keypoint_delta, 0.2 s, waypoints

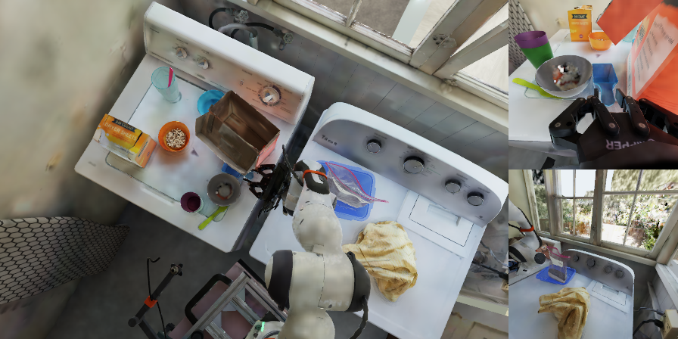R -25 1327 249, -80 46 38, 43 0 90, 40. Camera 1375, 0 98 20, 100 0 0

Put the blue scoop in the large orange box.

R498507501499503496503503504
